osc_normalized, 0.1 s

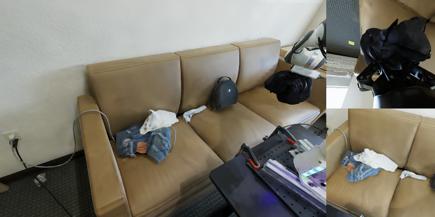R 434 -724 328, 16 -46 -88, 95 30 2, 48. Camera 43 607 835, 64 -38 -67, -46 -89 6

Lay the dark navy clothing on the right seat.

[0.001, -0.027, -0.011, -0.005, -0.003, -0.002, 0.81]
